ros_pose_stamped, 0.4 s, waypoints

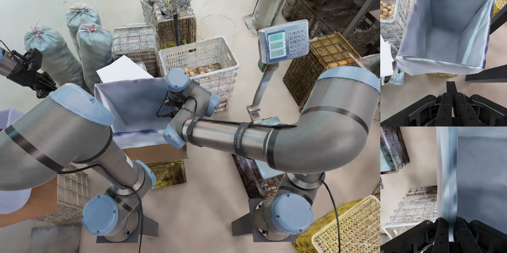R 476 66 896, 30 4 -95, -15 99 0, 5. L 426 510 1053, 1 -45 -89, -94 -30 14, 1. Camera -81 3 1733, 47 1 -88, -1 -100 -2
right_pose: {position: {x: 0.4760, y: 0.0661, z: 0.8960}, orientation: {x: -0.074, y: 0.985, z: 0.009, w: 0.155}}
right_gripper: {position: 0.0054}
left_pose: {position: {x: 0.4257, y: 0.5100, z: 1.0531}, orientation: {x: 0.794, y: -0.562, z: 0.139, w: 0.186}}
left_gripper: {position: 0.0014}

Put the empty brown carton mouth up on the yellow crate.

right_pose: {position: {x: 0.4793, y: 0.0707, z: 0.8940}, orientation: {x: -0.084, y: 0.984, z: 0.010, w: 0.155}}
right_gripper: {position: 0.0001}
left_pose: {position: {x: 0.4258, y: 0.5101, z: 1.0533}, orientation: {x: 0.794, y: -0.562, z: 0.139, w: 0.186}}
